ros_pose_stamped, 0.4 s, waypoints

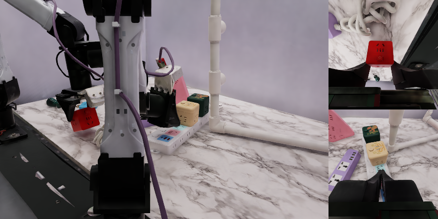R 338 -87 60, 95 1 -31, 2 -100 2, 0. L 173 146 54, 3 -10 -99, -100 -2 -3, 60. Camera -208 -612 369, 65 68 -34, 73 -69 0
right_pose: {position: {x: 0.3380, y: -0.0871, z: 0.0601}, orientation: {x: 0.808, y: 0.013, z: 0.589, w: 0.002}}
right_gripper: {position: 0.0000}
left_pose: {position: {x: 0.1733, y: 0.1457, z: 0.0540}, orientation: {x: 0.714, y: -0.699, z: 0.046, w: 0.023}}
left_gripper: {position: 0.0600}

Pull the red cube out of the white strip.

right_pose: {position: {x: 0.3384, y: -0.0871, z: 0.0599}, orientation: {x: 0.808, y: 0.014, z: 0.589, w: 0.002}}
left_pose: {position: {x: 0.1651, y: 0.1594, z: 0.0482}, orientation: {x: 0.715, y: -0.699, z: 0.006, w: 0.009}}
left_gripper: {position: 0.0195}
